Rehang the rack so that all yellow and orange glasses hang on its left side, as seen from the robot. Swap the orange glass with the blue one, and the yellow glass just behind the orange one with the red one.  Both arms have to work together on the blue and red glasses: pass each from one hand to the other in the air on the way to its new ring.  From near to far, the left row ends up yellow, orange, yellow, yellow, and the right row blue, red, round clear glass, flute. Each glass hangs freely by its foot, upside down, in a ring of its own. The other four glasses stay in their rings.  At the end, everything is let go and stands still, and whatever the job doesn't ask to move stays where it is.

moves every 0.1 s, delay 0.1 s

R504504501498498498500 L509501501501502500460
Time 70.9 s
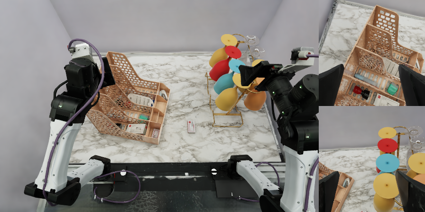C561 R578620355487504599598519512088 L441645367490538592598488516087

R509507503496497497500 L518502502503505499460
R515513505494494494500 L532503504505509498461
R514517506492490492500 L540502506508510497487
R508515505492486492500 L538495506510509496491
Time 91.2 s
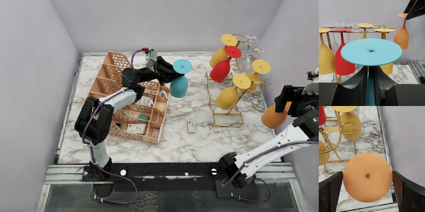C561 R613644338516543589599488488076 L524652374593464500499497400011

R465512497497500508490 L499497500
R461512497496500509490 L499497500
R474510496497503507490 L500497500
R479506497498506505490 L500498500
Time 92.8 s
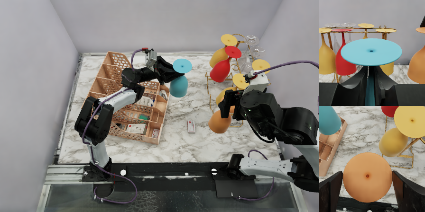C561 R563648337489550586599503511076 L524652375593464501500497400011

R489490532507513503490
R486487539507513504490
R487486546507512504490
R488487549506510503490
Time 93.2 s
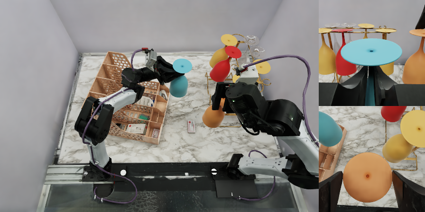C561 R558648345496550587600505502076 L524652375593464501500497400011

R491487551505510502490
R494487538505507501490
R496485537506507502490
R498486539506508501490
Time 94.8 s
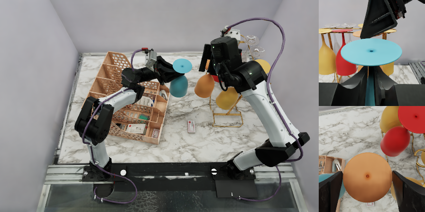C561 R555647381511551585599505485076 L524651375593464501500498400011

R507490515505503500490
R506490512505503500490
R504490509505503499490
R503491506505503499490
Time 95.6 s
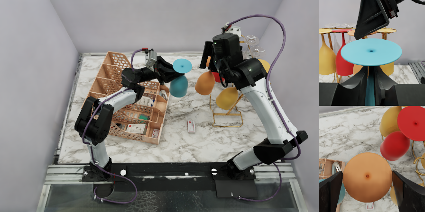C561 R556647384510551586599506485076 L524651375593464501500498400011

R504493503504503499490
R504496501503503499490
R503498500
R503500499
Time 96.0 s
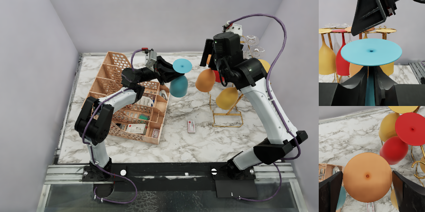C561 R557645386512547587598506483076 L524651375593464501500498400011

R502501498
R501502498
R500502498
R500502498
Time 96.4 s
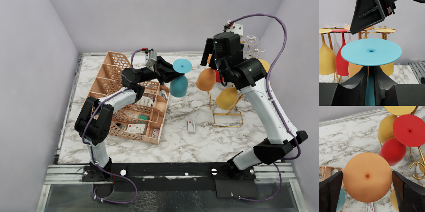C561 R557645386514546587598506482076 L524651375593464501500498400011

R500502498
R500502498
R500502498
R500502498
R500501498
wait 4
R509501499499500501490
R519501498499501502490
R526501498
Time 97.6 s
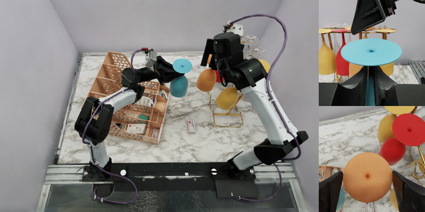C561 R558645385514547587598506482076 L524651375593464501500498400011

R528500498
R521500499
R514501501500497501490
R508502504500497501490
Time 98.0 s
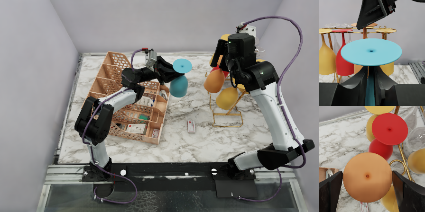C561 R568645383516548586597507478076 L524651375593464501500498400011

R505501505501497501490
R504500506501497501490
R505499505502498501490
R507498505502498501490
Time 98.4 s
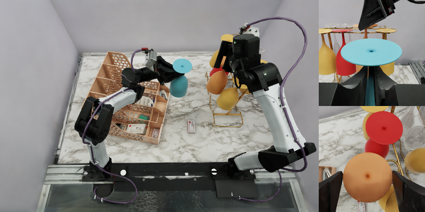C561 R570646383515549586598507479076 L524651375593464501500498400011

R507497505502498501490
R505497505502498501490
R501497506502498501490
R498498506502498501490
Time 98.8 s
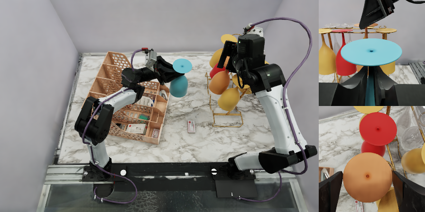C561 R573646383515549586597507479076 L524651375593464501500498400011

R498498506
R498498506
R498498505
R499498505
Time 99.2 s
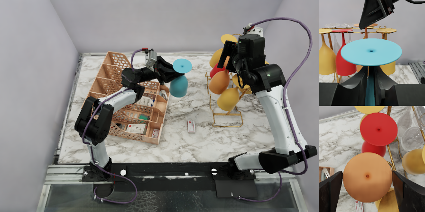C561 R573646383514549586598507480076 L524651375593464501500498400011

R499498504
R500499502
hold
hold
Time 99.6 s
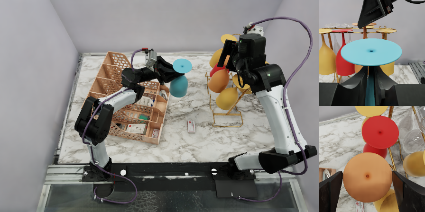C561 R573645384513547587598508480076 L524651375593464501500498400010

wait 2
R506501501
R512501501
R514505500
R511508499
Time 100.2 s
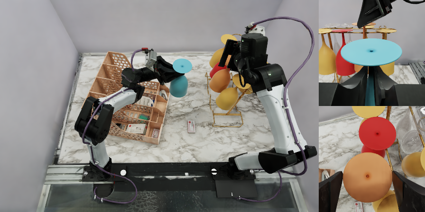C561 R575646385514548587598508479076 L524651375593464501500498400010

R507509497
R505507498
R503502499
R504501500
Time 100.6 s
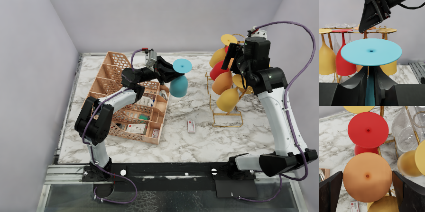C561 R578650384515549586598508479076 L524651375593464501500498400010

R504501500
R506503500
R504501499
R503500500
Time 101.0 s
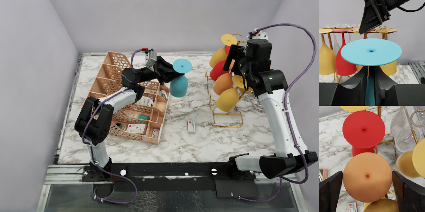C561 R580652385514549586598508479076 L524651375593464501500498400010

R503500500
R505502500
R503501500
hold
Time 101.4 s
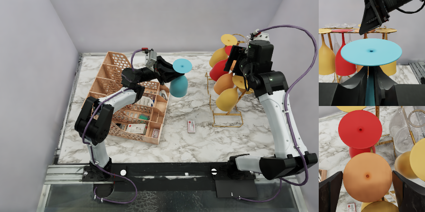C561 R582653385514548586598508479076 L524651375593464501500498400011

hold
hold
hold
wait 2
R499499499500499500514 L506502494
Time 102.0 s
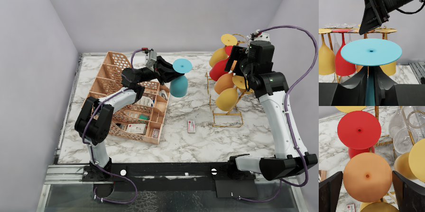C561 R582653385514548587598508480076 L524651375593464501500498400010

R500499499500500500512 L513505488500501500491
R500493498500500500512 L522509479500502500491
R501486496 L530514472
R501482495 L530516471498502500491
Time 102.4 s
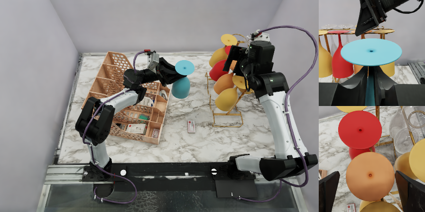C561 R582653385513548587598508480087 L527652371593463499498499400010

R501477493 L530514472
R500479493499499500500 L529510474500500500491
R499484492496498499500 L530509473
R499492495495498499500 L522507480
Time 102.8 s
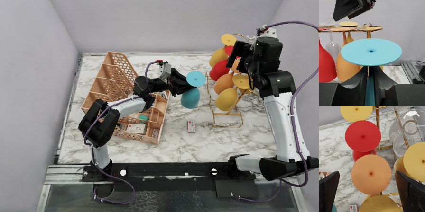C561 R582644383513543589598510481087 L538656361593464495494498400010

R496498493495495498500 L523507480499499500491
R493502491495492498500 L524505479
R492502490495491498500 L524504479499499500491
R487497484497485498500 L523504478
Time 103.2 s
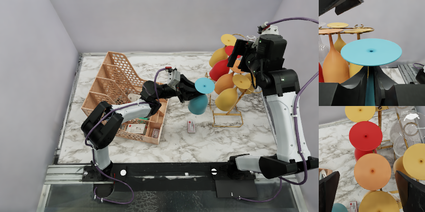C561 R581642381509545589598509485087 L546657354593463493492498400010

R483491478498481498500 L519504483499500501491
R480487472500476498500 L511503493
R478484469501474498500 L506502498
R476485469501472497500 L503501501
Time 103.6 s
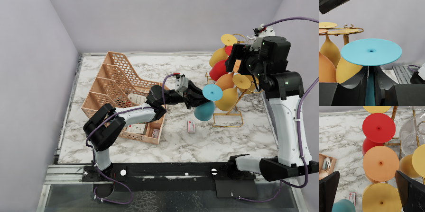C561 R576641377495546589600507502087 L551658348593464492491498400010

R474488470500471497500 L502500501
R473492470499470497500 L502500500
R474495470499470497500 L502500499
R474498468499470497500 L501499499
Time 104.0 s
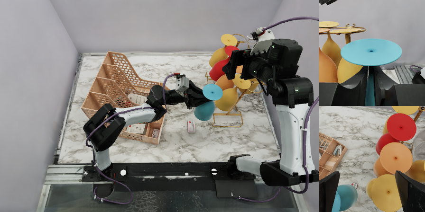C561 R570636369473544586596505528087 L551659349593464494492497400010

R473498467499470498500 L501499499
R472498466499469498500
R473497466500469498500
R474498467500471498500
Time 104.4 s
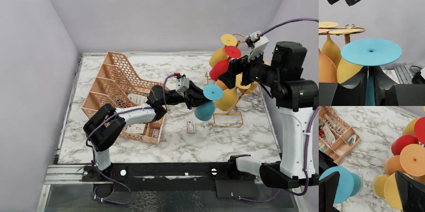C561 R563636361452544576585502553087 L552658348593464494492497400010

R477500470499473498500
R480501474498477499500
R483501478498480499500
R484503482497483499500
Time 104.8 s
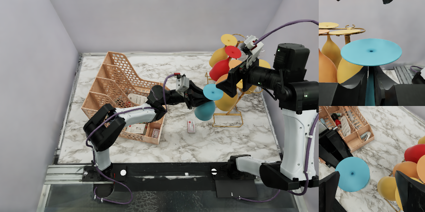C561 R557634354437543564571498571087 L552658348593464494492498400010

R487505485496486499500
R488504486495488500500
R488503487496489500500
R488502487496489500500
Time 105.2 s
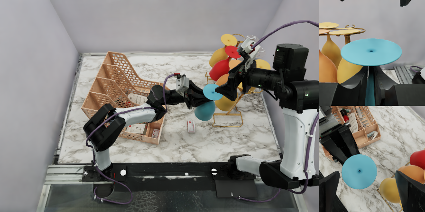C561 R555635351431544558563497578087 L552658348593464494492498400010

R488503487496488500500
R490503489496490500500
R492503491495492501500
R493503492495495501500
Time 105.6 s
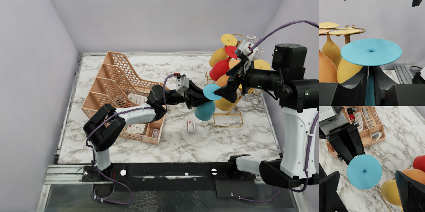C561 R553635349428544553557496582087 L552658348593464494492498400010

R494502493495496501500
R495502494495496501500
R496502495495497501500
R496502496496497501500
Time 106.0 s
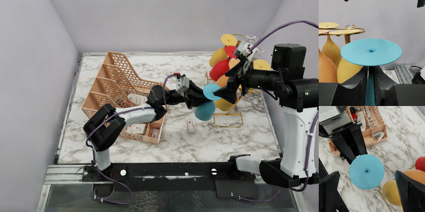C561 R552635348426545551555497583087 L552658348593464494492498400010

R497502497497498501500
R498501497
hold
hold
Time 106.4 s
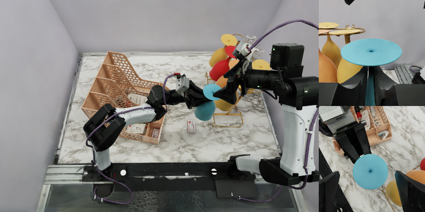C561 R551636347425546548554500584087 L552658348593464494492498400010

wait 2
R500506502
R499512504
R498521505
R497524506
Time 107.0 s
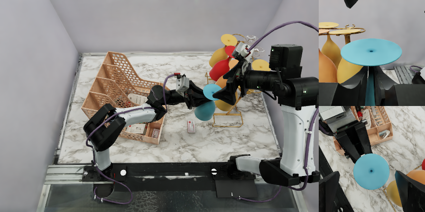C561 R551638347425546547553501585087 L552658348593464494492497400010

R498519508502501500500
R498514509
R498511510503502500500
R498513509
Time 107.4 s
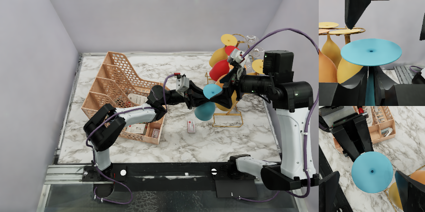C561 R550644348424547545552502585087 L552658348593464494492497400010

R499512508
R501509508501503500500
R501508507501504500500
R501509507501504500500
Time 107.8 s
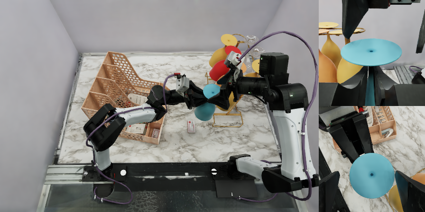C561 R549646348423546545551501586087 L552658348593464494492497400010

R500512507500504499500
R501511507500504499500
R502508507500504499500
R503506507500505499500
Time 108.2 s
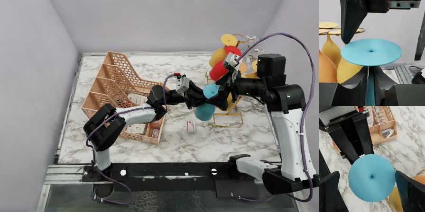C561 R548648349423546544550501586087 L552658348593464494492497400010

R503505505500504499500
R503505505500504499500
R504505505500504500500
R503504504500504500500
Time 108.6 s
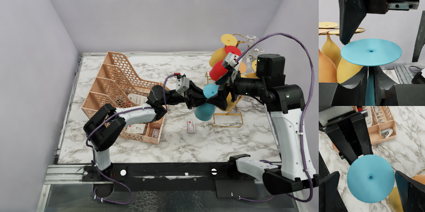C561 R548649349423546545551501586087 L552658348593464494492497400010

R502502503
R502500503
R501500502
hold
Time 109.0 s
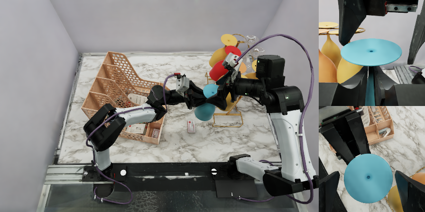C561 R548649350425546547554500584087 L552658348593464494492497400010

hold
hold
hold
hold
R500500499500499500460
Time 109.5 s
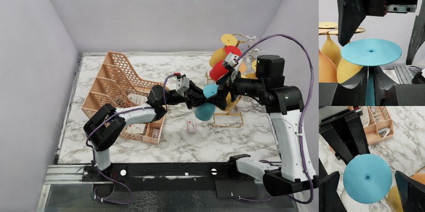C561 R548650350425546548554501584087 L552658348593464494492497400010

R500500499500499500460
R500500499500499500460
R500500499500499500460
R500500499500499500460
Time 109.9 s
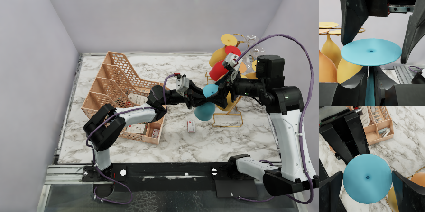C561 R548650350425546548554501584075 L552658348593464494492497400010

R499500499500499500460
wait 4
L500500500501500500527
L500500500500500500527
L500500500500500500524
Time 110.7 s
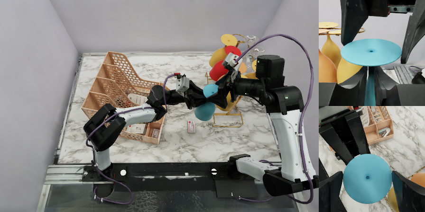C561 R548650350425546547554500584075 L552658348593464493492498400023

hold
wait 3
L491501501
L481501501
R503499495500504500490 L471501505500499500500
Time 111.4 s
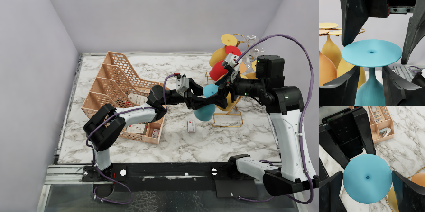C561 R548650350425546547553501585075 L552658348593464493492498400036

R505497490500507500490 L463500508500497500500
R511495480501515500490 L471494522501492500500
R516493472501521500490 L482489532502489500500
R522494474500524500490 L497491539502486500500
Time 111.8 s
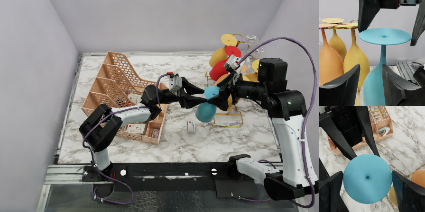C561 R549649346427545551557499582075 L545660352594465496495498400036

R528495482500526500490 L505493547501483501500
R531501491497527499490 L509499556500480502500
R524506498496521499490 L507509548498483504500
R527508502495520498490 L509515550496482505500
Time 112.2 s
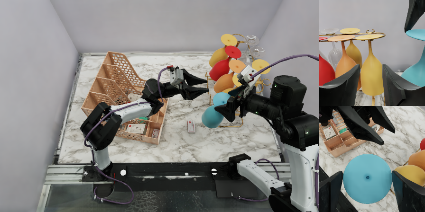C561 R556645337437542566571496570075 L547654360593462504505504400036

R533506502496521498490 L511513551497482505500
R540505501497522498490 L515508556498480504500
R533502500499518498490 L511509546498483504500
R532499499500515498490 L514511544497484504500
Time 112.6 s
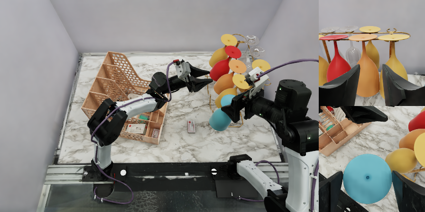C561 R565647337452546575584498555075 L552655372592464516519504402036

R532498498501513497490 L519512542497484504500
R540496499502515497490 L525509547498483504500
R529495499502510497490 L519511537498486504500
R525496498502506497490 L521513531497487504500
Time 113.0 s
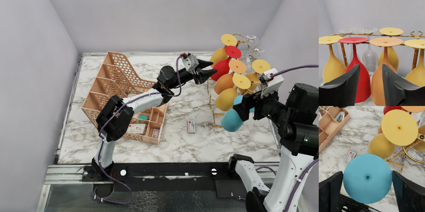C561 R578648338471548583594497535075 L558654384589464527531505405036

R526498500501505497490 L522512529498488504500
R538499501500510496490 L526508533498487503500
R542499502500511496490 L522510528498489504500
R538499501501508497490 L516514524497491504500
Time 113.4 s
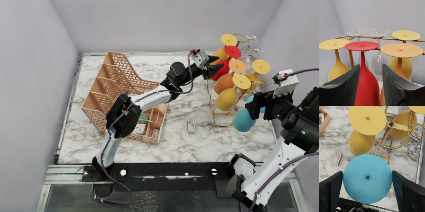C561 R590648338485549586598494520075 L566654391587465535539506408036

R538499501501507497490 L511514520497492505500
R528498500502505497490 L506511516498493504500
R528497502502504497490 L503509511498495503500
R531496502503506498490 L501509507498496502500
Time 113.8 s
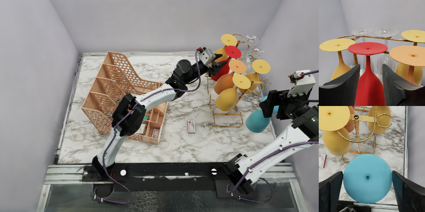C561 R603649338496550587599492508075 L570656395586467540544506410036

R538495502503509498490 L500508506498497502500
R534495502502508498490 L500507505498497502500
R536494505503507497490 L500507505498498502500
R539491507503508496490 L500506504
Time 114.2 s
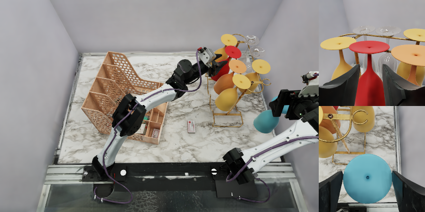C561 R613651338504550587600494499075 L570656396585468541546506411036

R547491508504510495490 L501504503
R537490507503508496490 L500503502
R534490516503508496490
R530489524502507497490
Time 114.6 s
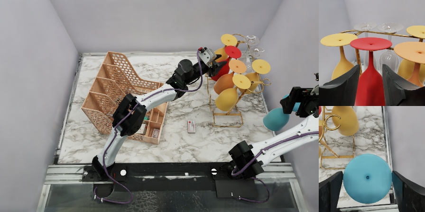C561 R625651340510549587600493493075 L571658397585470543546505412036

R525489522501506497490
R519491526501504498490
R514490524500504498490
R508488525501502497490
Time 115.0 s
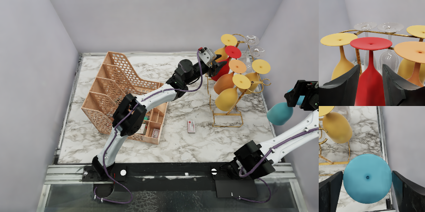C561 R630650347510549587599493492075 L571658397585470543546505412036

R506487523501502497490
R508489519501503497490
R509490513501503497490
R508491511501503497490
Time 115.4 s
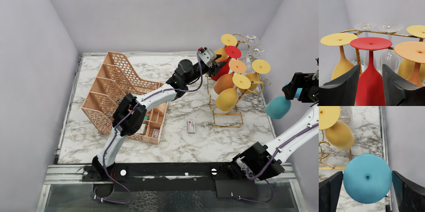C561 R629650354507549587600493495075 L571658397585470543546505412036

R508490510502503497490
R506490511502503497490
R505489512502502498490
R506489512501502497490
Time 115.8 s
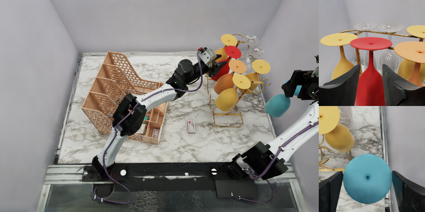C561 R629650356507549587600493496075 L571658397585470543546505412036

R506490510501503497490
R506491507501503497490
R506491504502504497490
R507491503502504498490
